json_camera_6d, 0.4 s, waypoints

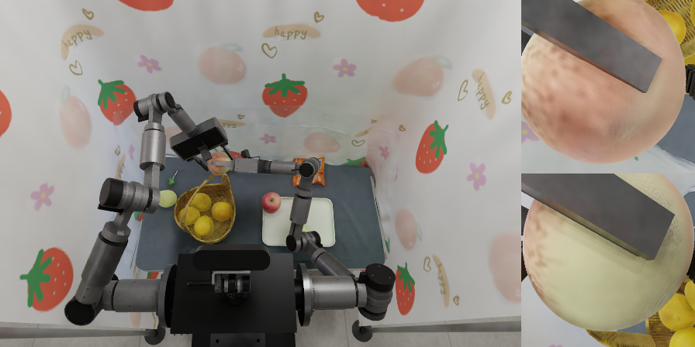R -141 -34 1083, -93 -7 36, 36 1 93, 74. L -147 -38 1076, 34 51 79, -91 39 14, 90. Camera 1296, 2 -46 -89
{"right": {"position": [-0.141, -0.034, 1.083], "rotation": [0.071, -0.997, -0.014, 0.365, 0.013, 0.931], "gripper": 0.074}, "left": {"position": [-0.147, -0.038, 1.076], "rotation": [0.243, 0.768, -0.592, -0.910, 0.392, 0.135], "gripper": 0.090}}

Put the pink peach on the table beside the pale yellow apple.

{"right": {"position": [-0.139, -0.034, 1.084], "rotation": [0.064, -0.998, -0.016, 0.380, 0.009, 0.925], "gripper": 0.069}, "left": {"position": [-0.147, -0.038, 1.076], "rotation": [0.237, 0.768, -0.595, -0.910, 0.390, 0.141], "gripper": 0.071}}
